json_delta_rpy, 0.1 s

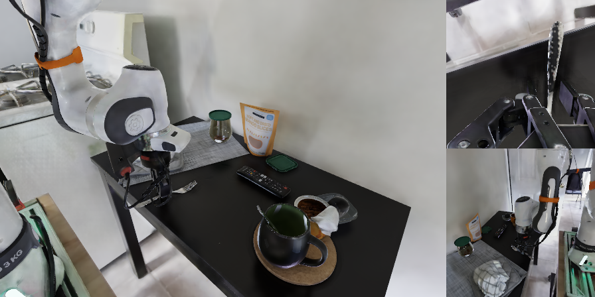R 326 40 22, 0 0 -100, 30 95 0, 29. Camera 88 -417 480, 62 58 -53, 69 -72 1

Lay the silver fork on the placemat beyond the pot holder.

{"arm": {"rotation": {"roll": -0.1, "pitch": 0.1, "yaw": 0.2}, "grip": 0.00}}
